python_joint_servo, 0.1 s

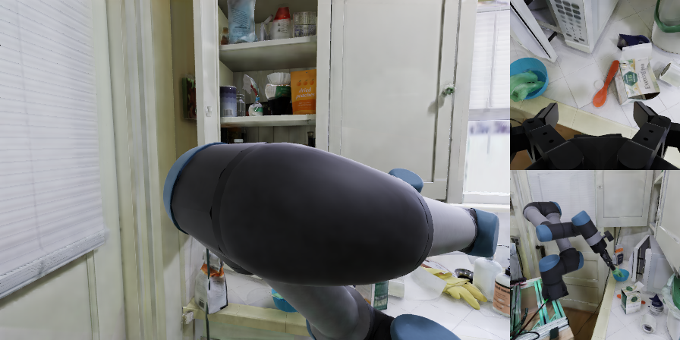R joints -262 -133 146 -119 -63 -54, 277 -215 214, 48 -19 -86, -41 -91 -3, 85. Camera -155 427 539, 84 -53 -10, -53 -85 0
arm.servo_j([-4.577, -2.320, 2.546, -2.081, -1.101, -0.938])
arm.gripper.move(0.085)

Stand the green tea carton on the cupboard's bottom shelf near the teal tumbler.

arm.servo_j([-4.825, -2.165, 2.611, -2.174, -0.886, -1.299])
